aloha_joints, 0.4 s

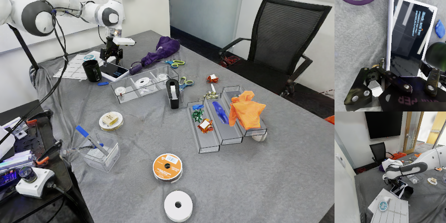R joints 24 71 9 -49 -4 97 -80, 593 335 21, -36 -11 -92, -88 -29 38, 88. Camera 284 -741 613, 39 62 -68, 82 -58 -5
[0.411, 1.234, 0.155, -0.853, -0.078, 1.699, -1.400, 1.00]

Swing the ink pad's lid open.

[0.404, 1.166, 0.155, -0.976, -0.075, 1.757, -1.391, 1.00]
